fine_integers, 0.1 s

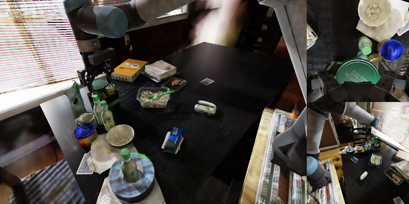R 699 204 229, 3 -3 -100, 1 100 -3, 78. Camera 191 499 542, 50 -63 -60, -80 -60 -4
69928,20410,22918,199,31069,-485,7842

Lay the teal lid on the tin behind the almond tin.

72516,28510,21865,6973,29848,-635,5863
